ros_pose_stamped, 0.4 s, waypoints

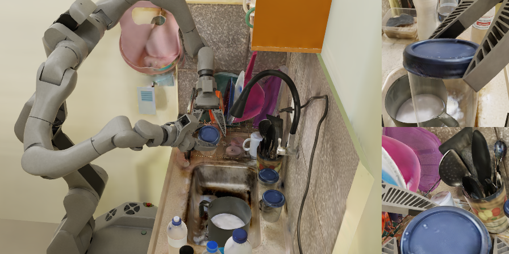R 490 -145 409, 58 67 -46, 54 -74 -39, 90. L 489 -86 376, 10 -76 -64, -99 -12 0, 119. Camera 553 -1302 1246, -9 82 -56, 99 11 0
right_pose: {position: {x: 0.4904, y: -0.1447, z: 0.4087}, orientation: {x: -0.838, y: -0.170, z: -0.412, w: 0.315}}
right_gripper: {position: 0.0897}
left_pose: {position: {x: 0.4890, y: -0.0856, z: 0.3757}, orientation: {x: 0.678, y: -0.600, z: 0.319, w: 0.280}}
left_gripper: {position: 0.1191}

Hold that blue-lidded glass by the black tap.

right_pose: {position: {x: 0.4883, y: -0.1291, z: 0.4206}, orientation: {x: -0.830, y: -0.185, z: -0.415, w: 0.324}}
right_gripper: {position: 0.0486}
left_pose: {position: {x: 0.4901, y: -0.0947, z: 0.3668}, orientation: {x: 0.678, y: -0.600, z: 0.319, w: 0.280}}
left_gripper: {position: 0.0602}
